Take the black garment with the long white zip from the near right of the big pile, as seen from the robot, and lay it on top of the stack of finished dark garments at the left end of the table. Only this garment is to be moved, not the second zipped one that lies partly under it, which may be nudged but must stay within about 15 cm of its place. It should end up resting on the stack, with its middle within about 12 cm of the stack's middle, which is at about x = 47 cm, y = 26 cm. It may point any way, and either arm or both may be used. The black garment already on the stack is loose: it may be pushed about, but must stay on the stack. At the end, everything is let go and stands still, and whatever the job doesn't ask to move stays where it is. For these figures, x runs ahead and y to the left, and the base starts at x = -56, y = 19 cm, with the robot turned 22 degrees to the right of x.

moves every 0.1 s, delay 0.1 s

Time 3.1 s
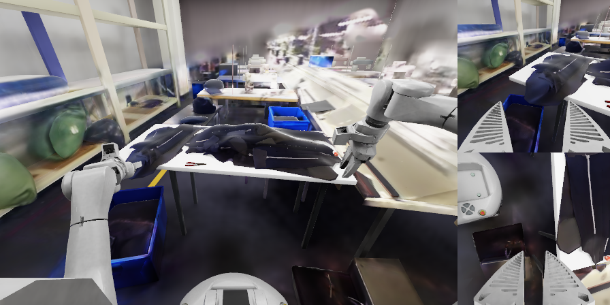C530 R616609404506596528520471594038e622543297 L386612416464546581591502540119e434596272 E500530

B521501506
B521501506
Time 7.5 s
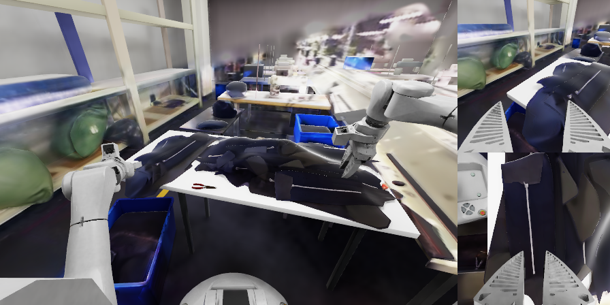C530 R616609404506596528520471594038e622543297 L386612416464546581591502540119e434596272 E500530

B522502505
B522502505
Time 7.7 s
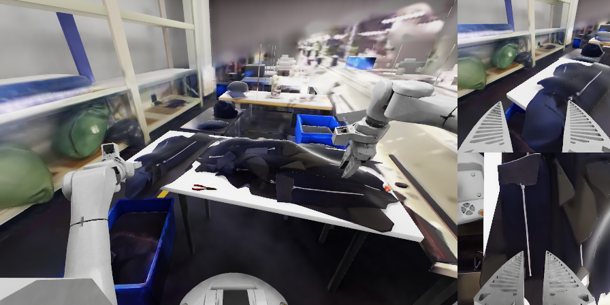C530 R616609404506596528520471594038e622543297 L386612416464546581591502540119e434596272 E500530

B522502505
B522502506
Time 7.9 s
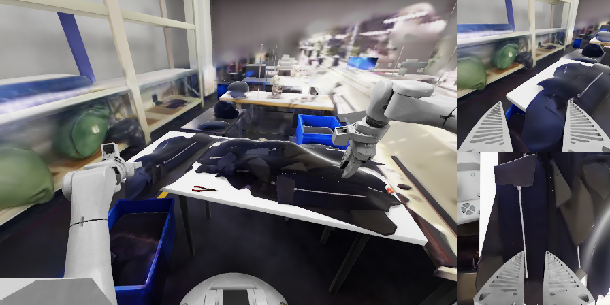C530 R616609404506596528520471594038e622543297 L386612416464546581591502540119e434596272 E500530

B521503506
B521503506
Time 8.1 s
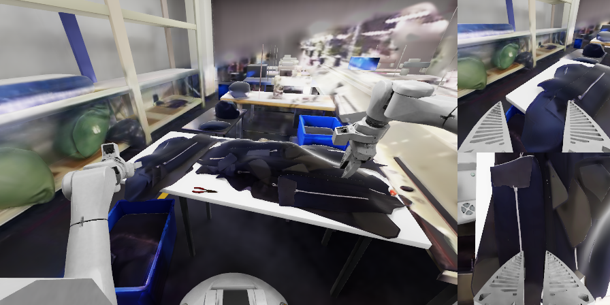C530 R616609404506596528520471594038e622543297 L386612416464546581591502540119e434596272 E500530

B521502506
B522502506
